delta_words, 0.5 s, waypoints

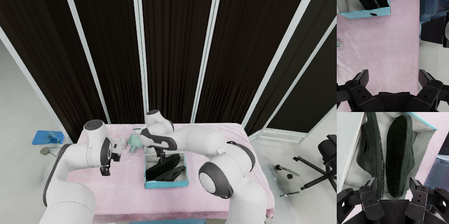R -25 972 557, 14 95 -29, 43 -32 -85, 57. L -279 844 434, -1 100 -1, -3 -1 -100, 85. Camera 1165, 2 71 70, 100 -2 0

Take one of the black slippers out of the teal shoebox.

R left 51 down 26 away 23 tipnear 3 ccw 4 tipright 2 open 1 L right 0
